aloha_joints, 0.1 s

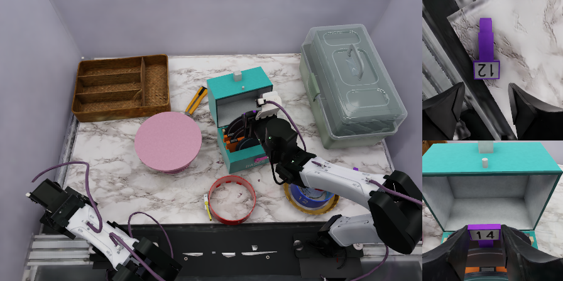R joints 42 77 38 32 24 3, 353 -81 195, 95 29 -14, 29 -96 0, 37. L joints 55 39 23 -43 -3 -6, 83 443 48, 24 46 -86, 89 -45 0, 55. Camera -156 38 956, 48 0 -88, -1 -100 -1
[0.968, 0.685, 0.402, -0.743, -0.051, -0.110, 0.67, 0.724, 1.350, 0.661, 0.551, 0.425, 0.055, 0.45]

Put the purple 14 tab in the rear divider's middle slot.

[0.968, 0.685, 0.402, -0.743, -0.051, -0.110, 0.69, 0.729, 1.372, 0.616, 0.596, 0.437, 0.062, 0.00]
